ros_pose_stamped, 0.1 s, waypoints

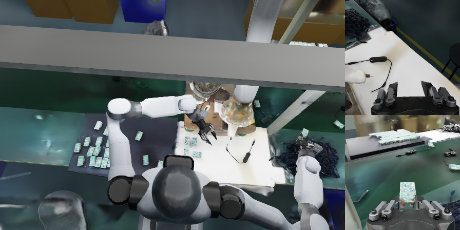R 455 -793 110, 79 -39 -47, -45 -89 -2, 30. L 340 -208 171, -41 -59 -69, -82 57 0, 49. Camera -84 15 1270, 46 2 -89, 8 -100 2
right_pose: {position: {x: 0.4547, y: -0.7932, z: 0.1096}, orientation: {x: 0.832, y: -0.202, z: 0.505, w: 0.113}}
right_gripper: {position: 0.0300}
left_pose: {position: {x: 0.3395, y: -0.2078, z: 0.1706}, orientation: {x: 0.427, y: -0.815, z: 0.182, w: 0.348}}
left_gripper: {position: 0.0494}

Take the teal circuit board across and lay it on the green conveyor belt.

right_pose: {position: {x: 0.4961, y: -0.8105, z: 0.0843}, orientation: {x: 0.833, y: -0.203, z: 0.499, w: 0.123}}
right_gripper: {position: 0.0199}
left_pose: {position: {x: 0.3402, y: -0.2079, z: 0.1705}, orientation: {x: 0.430, y: -0.813, z: 0.185, w: 0.346}}
left_gripper: {position: 0.0498}
